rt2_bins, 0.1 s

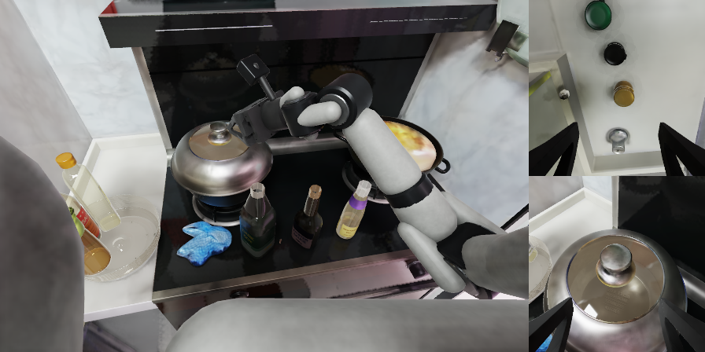R 534 99 318, 55 65 -53, 77 -64 1, 69. L 136 565 153, -1 -1 -100, -100 -9 1, 63. Base. Camera 62 60 637, 70 -1 -72, 0 -100 2

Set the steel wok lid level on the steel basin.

0 128 128 128 128 128 128 58 128 128 128 128 128 128 73 128 128 128
